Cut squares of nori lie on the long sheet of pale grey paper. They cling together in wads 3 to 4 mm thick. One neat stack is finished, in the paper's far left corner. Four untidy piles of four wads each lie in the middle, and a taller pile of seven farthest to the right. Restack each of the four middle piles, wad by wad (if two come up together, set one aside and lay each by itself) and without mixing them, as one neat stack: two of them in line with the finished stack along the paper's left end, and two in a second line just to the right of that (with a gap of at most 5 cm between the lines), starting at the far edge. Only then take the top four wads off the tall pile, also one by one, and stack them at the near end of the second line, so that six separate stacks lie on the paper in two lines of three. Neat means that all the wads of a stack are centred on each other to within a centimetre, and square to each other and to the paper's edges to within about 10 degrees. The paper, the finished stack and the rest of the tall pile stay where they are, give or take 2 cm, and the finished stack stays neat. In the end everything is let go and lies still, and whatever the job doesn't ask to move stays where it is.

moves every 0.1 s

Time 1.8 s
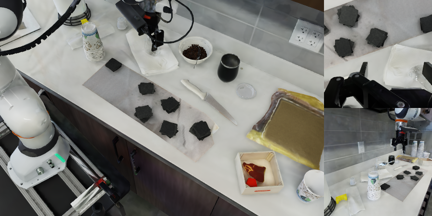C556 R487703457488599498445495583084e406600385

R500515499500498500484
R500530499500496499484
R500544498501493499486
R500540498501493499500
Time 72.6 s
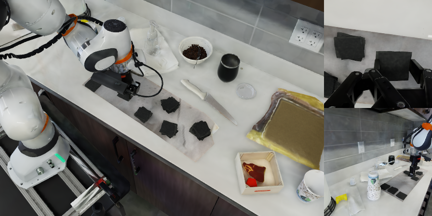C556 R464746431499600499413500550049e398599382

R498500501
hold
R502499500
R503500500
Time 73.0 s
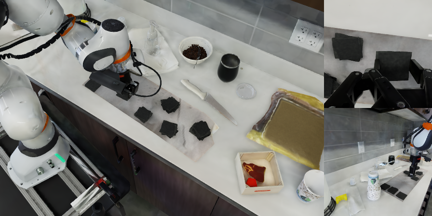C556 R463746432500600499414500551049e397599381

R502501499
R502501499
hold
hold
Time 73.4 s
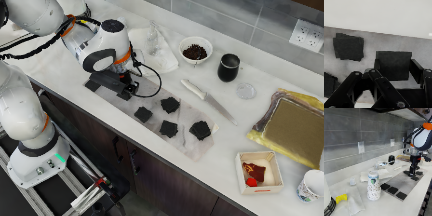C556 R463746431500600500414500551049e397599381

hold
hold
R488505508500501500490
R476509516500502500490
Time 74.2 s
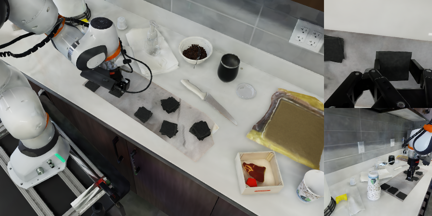C556 R453749438501600499414502552049e396599383

R461514527501505501490
R459515527501505502490
R460515527500505502490
R460515527500505502490
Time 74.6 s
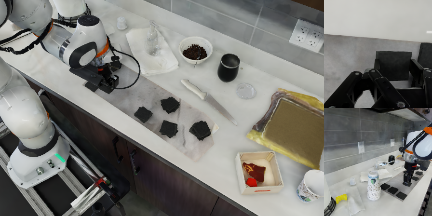C556 R442752445502600499416502555049e397599386

R459515528500506502490
R460514527500505502490
R462516527500505502490
R465518526500505502490
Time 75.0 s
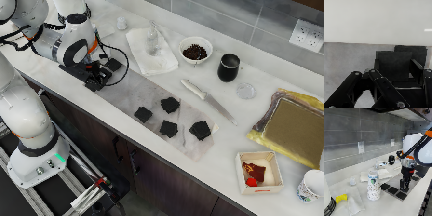C556 R431755452502600500419502558049e398600390

R474521522500505502490
R481522518500504503490
R489518513500503503490
R494512510500502503490
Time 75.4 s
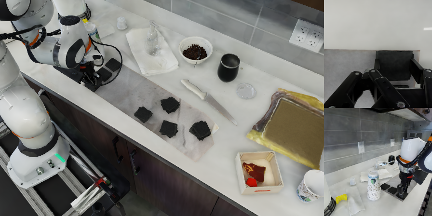C556 R425760455502600500420502560049e403601395

R499507508500502503490
R502504507
R504503506
R504502505
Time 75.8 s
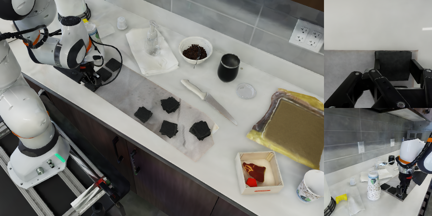C556 R425761456501600500420501560049e405602396

R502502504
R500502503
R499502502
R498501501
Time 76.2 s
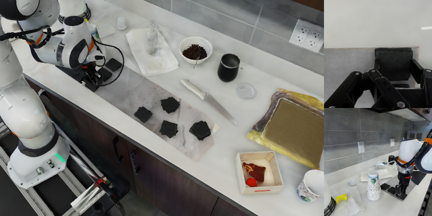C556 R425761457499600500421499562049e407602397

hold
hold
R500499498499499499514
R501500498499499499512
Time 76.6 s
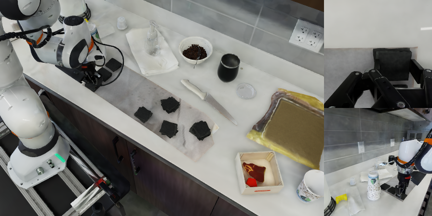C556 R425762457499600500421499561052e407602398

R501495497499499499526
R502491497499500499520
R513485490500499499512
R525479484500497499500
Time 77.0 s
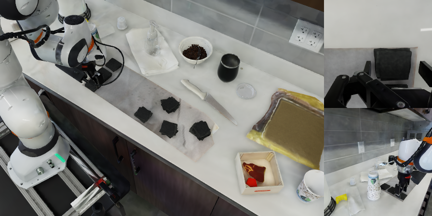C556 R426760457498600500421499561075e406602396

R536481475500496499500
R541485469500495498500
R541491466500495498500
R540495465500495499500
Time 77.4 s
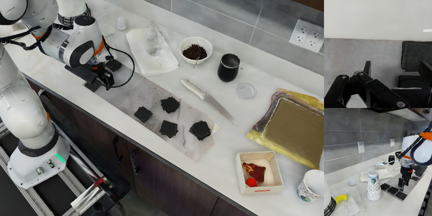C556 R437757450499600500418500558075e403601392

R539496465500495499500
R537497468500496499500
R537497468500496499500
R538497468500495499500
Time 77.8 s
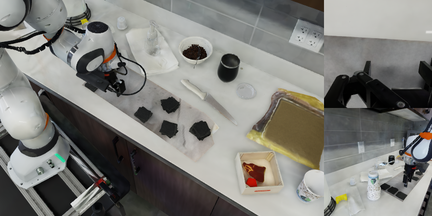C556 R449757442499600500417499555075e405600390

R537497469500495499500
R539497469500495499500
R540497471500494499500
R539497473500494499500
